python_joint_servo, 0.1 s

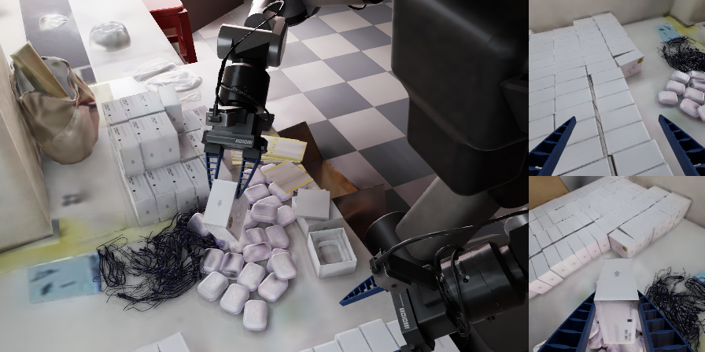R joints -59 -61 54 -112 110 -42 101, 447 -13 257, 39 65 -66, 82 -57 -8, 45. L joints 21 28 28 -142 -123 -65 -75, 342 313 235, 79 -22 -58, -27 -96 -1, 101. Camera 583 626 871, -23 -71 -67, -95 31 0
right.servo_j([-1.035, -1.070, 0.939, -1.955, 1.922, -0.726, 1.767])
right.gripper.move(0.045)
left.servo_j([0.369, 0.487, 0.487, -2.473, -2.138, -1.139, -1.307])
left.gripper.move(0.101)

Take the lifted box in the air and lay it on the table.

right.servo_j([-1.033, -1.067, 0.937, -1.954, 1.916, -0.725, 1.767])
right.gripper.move(0.041)
